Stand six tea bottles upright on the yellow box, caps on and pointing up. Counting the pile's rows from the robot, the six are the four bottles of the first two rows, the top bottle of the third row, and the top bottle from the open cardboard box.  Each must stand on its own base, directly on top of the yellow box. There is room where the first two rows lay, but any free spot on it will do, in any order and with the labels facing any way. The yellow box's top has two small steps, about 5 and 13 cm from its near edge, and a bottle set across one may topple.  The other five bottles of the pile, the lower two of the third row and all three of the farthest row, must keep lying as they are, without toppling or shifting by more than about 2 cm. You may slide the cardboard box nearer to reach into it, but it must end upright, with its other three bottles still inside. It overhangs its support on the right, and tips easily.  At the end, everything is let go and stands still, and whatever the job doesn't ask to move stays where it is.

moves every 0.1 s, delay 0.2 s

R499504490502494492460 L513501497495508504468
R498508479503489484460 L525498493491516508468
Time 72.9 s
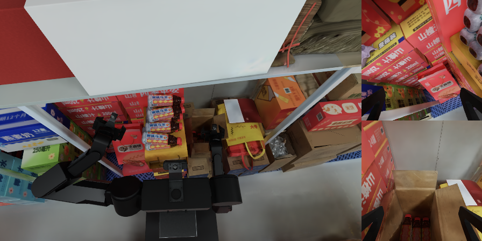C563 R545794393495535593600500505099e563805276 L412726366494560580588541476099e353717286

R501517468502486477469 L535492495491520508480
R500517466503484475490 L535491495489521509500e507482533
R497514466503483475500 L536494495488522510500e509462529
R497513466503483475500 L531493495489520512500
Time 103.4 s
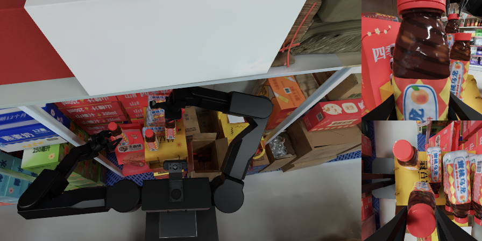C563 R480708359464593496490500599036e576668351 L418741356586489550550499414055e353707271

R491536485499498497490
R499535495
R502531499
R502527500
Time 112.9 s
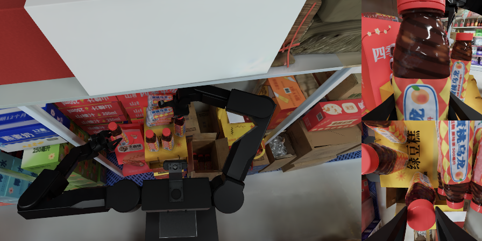C563 R494721373480598497487501599036e575665348 L418741356586489550550499414055e353707271

R499498499
hold
hold
hold
hold
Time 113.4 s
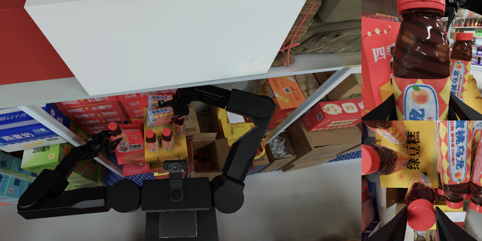C563 R493720373479598497487501599036e575664348 L418741356586489550550499414055e353707271

hold
R495501499500497500490
R490501498501493500490
R484502499501490500490
R483504501501490499490e477493505
R484506503501490499490e476492504
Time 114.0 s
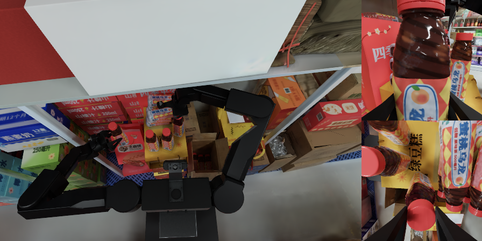C563 R491719371479598496480500598036e573664349 L418741356586489550550499414055e353707271

R488507504501491497490
R489504505502492498490
R487504505502492499490
R485505503501490500490e479498505
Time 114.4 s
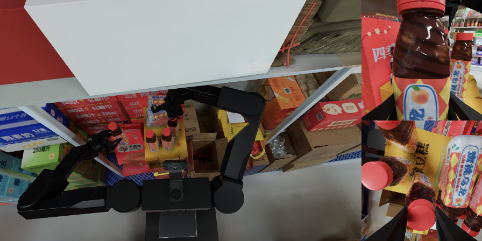C563 R484720370480598493465500594036e565662350 L418741356586489550550499414055e353707271

R484506502500490500490e477498504
R487509505501492498490
R489506506502491498490
R487506505501491499490
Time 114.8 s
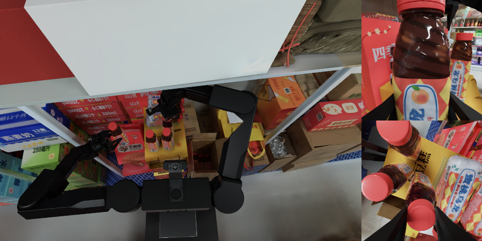C563 R478720368480597490451498587036e558661351 L418741356586489550550499414055e353707271

R484506504501491500490e478503506
R486511503500492499490e480504506
R490514504500494498490
R497518506
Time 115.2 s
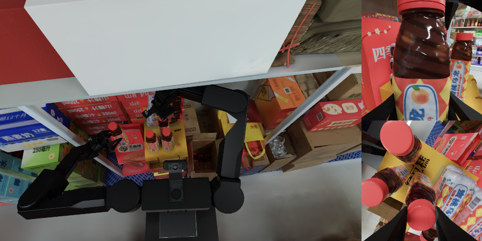C563 R472720368481598490439496579036e551661353 L418741356586489550550499414055e353707271

R500520506
R501515503
R502509501
R502507500500500500519
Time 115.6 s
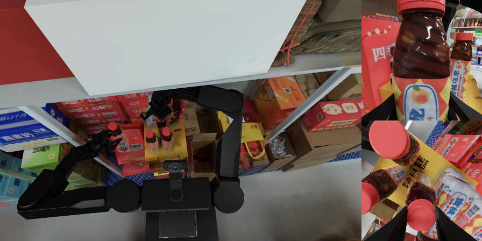C563 R470724369483598490435496576036e547663354 L418741356586489550550499414055e353707271

R502506500500500500519
R502506500500499499517
R503508500
R503506501
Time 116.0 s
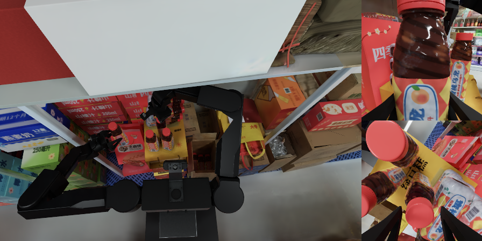C563 R469724369481598490435495576052e547664355 L418741356586489550550499414055e353707271

R503505501
R502505500
R502504500
R501504500
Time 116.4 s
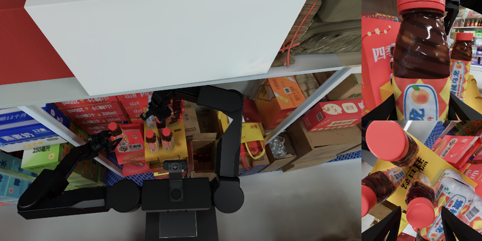C563 R470724369482598490435495576053e547664355 L418741356586489550550499414055e353707271

R504486502
R507468505
R518465520501507508514
R528469535504512514514
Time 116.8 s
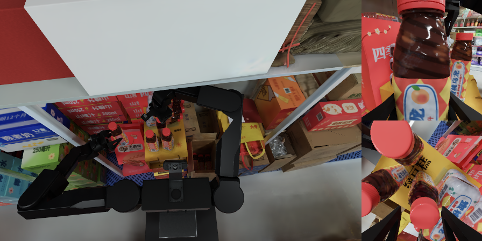C563 R471724368484598487433499575053e549664355 L418741356586489550550499414055e353707271

R542486541502515519508e566521500
R542500541500517522500
R529517526499516523500
R517527514500514523500
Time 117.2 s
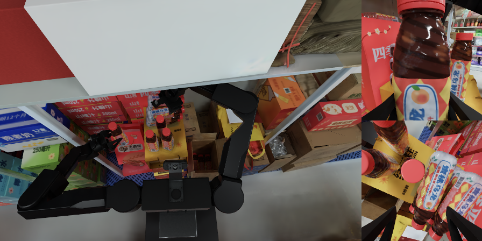C563 R482716381465594495447485583065e564667353 L418741356586489550550499414055e353707271

R506529497499509519500
R501527492499507515500
R499511491501503508500
R500500493500500503500
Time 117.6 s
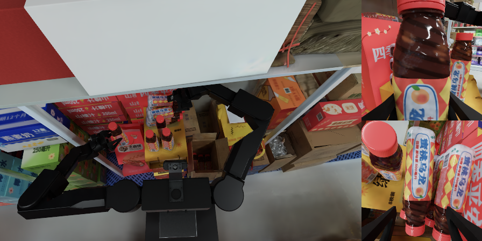C563 R488727389440580505472474592065e584685355 L418741356586489550550499414055e353707271

R499493499
R500492501
R500492501
R500492501
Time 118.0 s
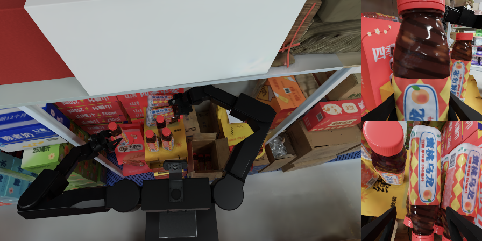C563 R488731387437578504474474593065e587689355 L418741356586489550550499414055e353707271

R501495501
R501497501
R501498501
R501498501
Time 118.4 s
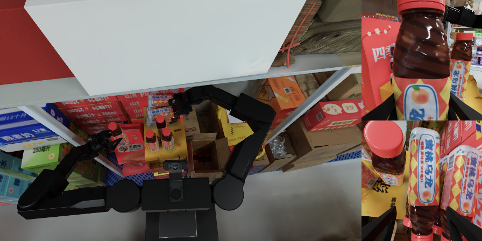C563 R488730387437577505474473593065e587690356 L418741356586489550550499414055e353707271

hold
R490509502
R479520503
R475527501500500499500
R471531496
R476527496499498498500
R481524498
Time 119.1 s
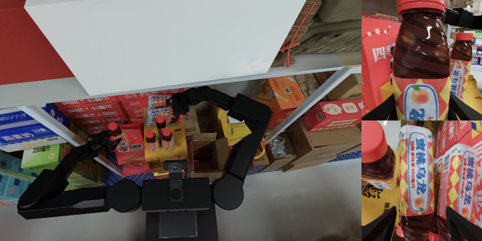C563 R483734389436576508478472593065e585692358 L418741356586489550550499414055e353707271

R487519497
R493514496e493510506
R496508498499499499460e496507504
R496507498499498500460
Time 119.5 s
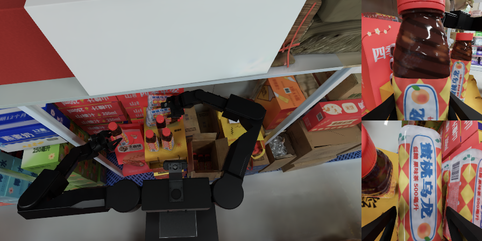C563 R478740389436577508477472593066e580695361 L418741356586489550550499414055e353707271

R496505499500499500460
R496505500500500499460
R496505499500499499460
R496505499499499500460
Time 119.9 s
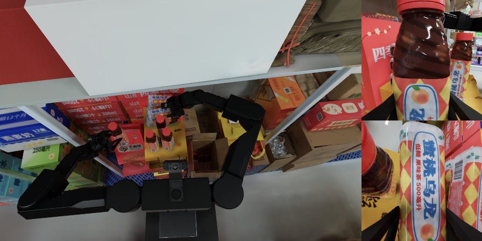C563 R478740389436577507477472593056e580696361 L418741356586489550550499414055e353707271

R496504499
R497503499
R497493500
R496483501
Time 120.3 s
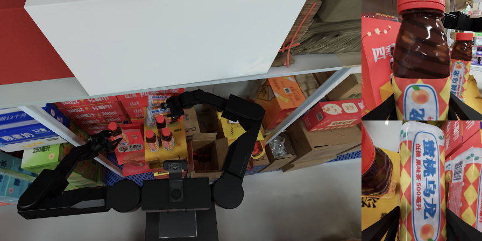C563 R478740389436577507476472593056e580696361 L418741356586489550550499414055e353707271

R496472502
R496466504
R509463507504499501490
R523463511506499502490
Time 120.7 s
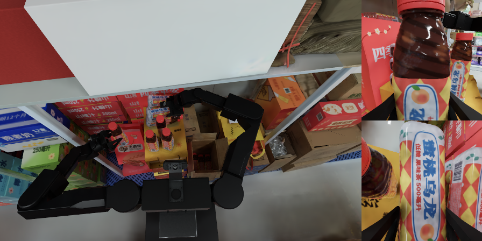C563 R477739389438578504475476594056e579695362 L418741356586489550550499414055e353707271

R543472513507498503490
R561475518508499504490e544505476
R565478515516494503490e548514474
R555482505522486504490
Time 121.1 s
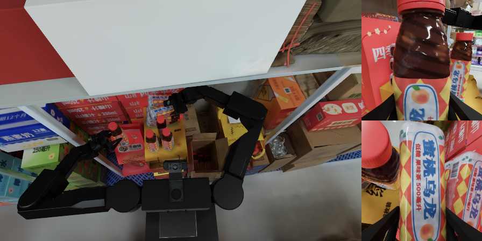C563 R485734389439579502467472590056e583693359 L418741356586489550550499414055e353707271

R531486486524479504490
R514485477528475503490
R504482470529472503490
R503482470530472504490
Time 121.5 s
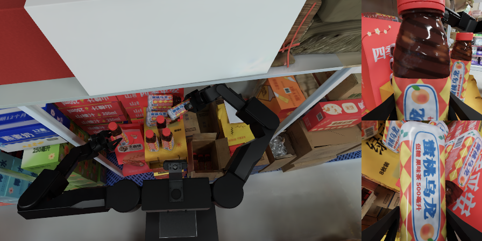C563 R505733392437577513448447567056e598704352 L418741356586489550550499414055e353707271

R503482470530472505490
R498483466530470505490e528500474
R500488463534469500490e538472464
R517498470534475494490
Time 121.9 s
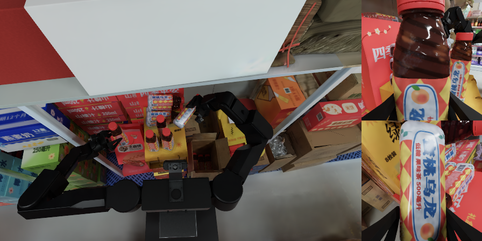C563 R506731385427566514436425520056e602724349 L418741356586489550550499414054e353707271

R506505488531478497490
R489508489529474498490
R482512491528473498490
R484515494527475498490
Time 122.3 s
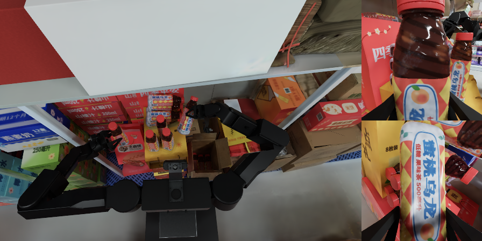C563 R507730378421559516440432458056e613719340 L418741356586489550550499414054e353707271

R484511497527476499490
R484509501527476500490
R484508503527476500490
R483508504527477500490
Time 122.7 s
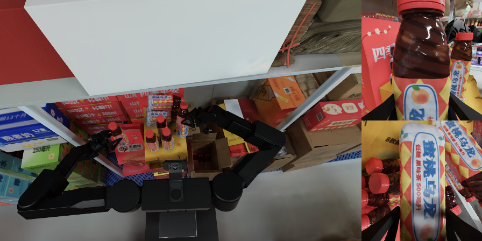C563 R500737373417556507466460415056e611724341 L418741356586489550550499414054e353707271

R483507506522481501490
R483505505518484502490
R490500505509493502490
R497496504
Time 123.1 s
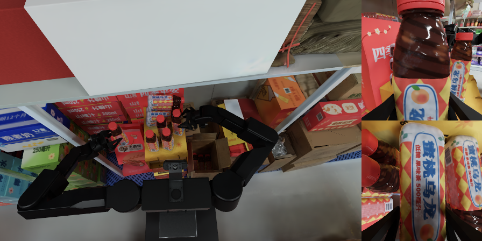C563 R493742373416555499498495400056e605728346 L418741356586489550550499414054e353707271

R501492502
R501491501
R501491502
R501491501
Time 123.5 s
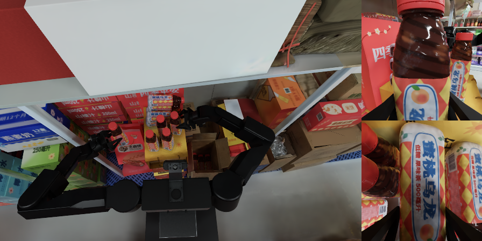C563 R491745373416555497502499400056e603730348 L418741356586489550550499414054e353707271

R501492501
R501492501
R500494502
R500496501
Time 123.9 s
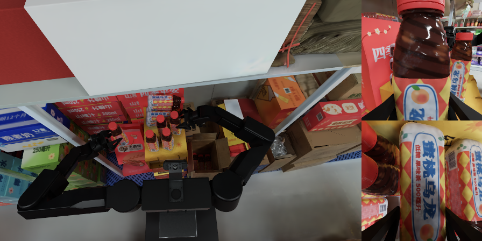C563 R491744373416554497502498400056e603729348 L418741356586489550550499414054e353707271

hold
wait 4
R501507499 L509502504500505500490
R503514498501500501490 L518504509501509500490
R503520498 L529508516500513501490
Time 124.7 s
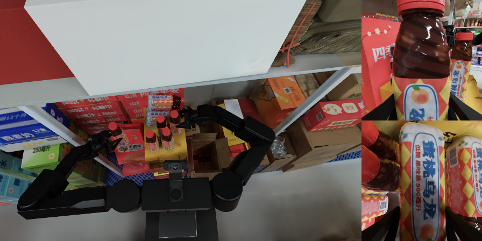C563 R491742374415553498502499400056e603729348 L418740356586489550550499413054e353707273

R504524497 L534510519499515501490
R502519497 L534512519500516501490
R502513497 L534514519499516501490
R502510498499500499517 L534514517499511501490
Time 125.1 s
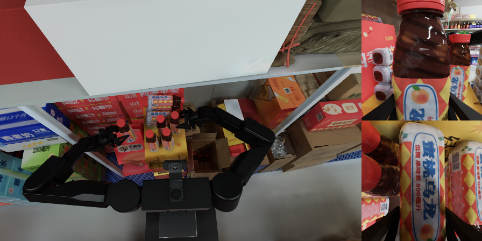C563 R491746374414551499502501400056e603731347 L429740361594487533533502406054e355706289

R502509498499500499517 L533513514499507501490
R502510498499500499515 L532510507499504500490
R503513498 L533509505e509511523
R518501498 L524511501e506512516
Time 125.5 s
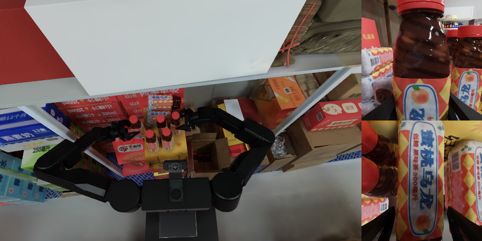C563 R491745374413550499502500400070e604731347 L443744367597488518519502402054e359706308

R532489498 L517512495499503498490
R544482499498503498500 L509517496
R545476500499505498500 L505517498
R549484492494511494500 L502513499
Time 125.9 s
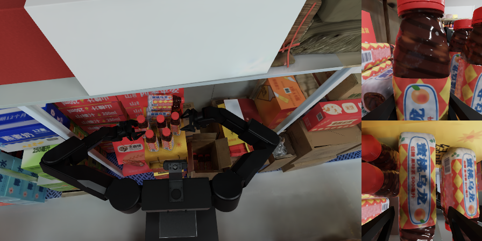C563 R499745373414552497502498400071e609729342 L450748369597487518519501402054e361710314

R553495485488517490500 L501509500
R550509478486518487500 L501507500499500501515
R542517477485518487500 L501507500499500501515
R526535478483518488500 L501507500499500501513
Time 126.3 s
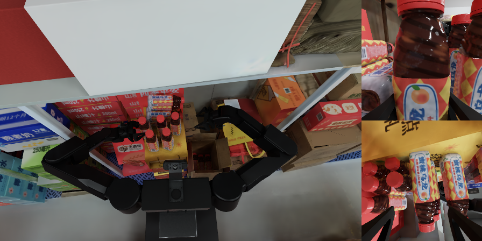C563 R520740372421561507481487403071e621721327 L451750368598486517518501402054e362711315

R516545481483519488500 L501507500
R506557481483517488500 L485507498
R500564481483515488500e495519511 L468507496
R497566481482515489500e491524518 L454505498499495502500
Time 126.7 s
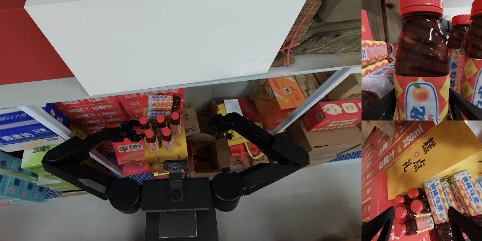C563 R532752368437576516449475418071e627717317 L451750368598486516516502401067e362711314

R493564482482515490500 L445504497498491504500
R490562482483513490500 L448496492498488505500
R492563482483514490500 L453488490498485506500
R494564484483515490500 L456482484498484505500
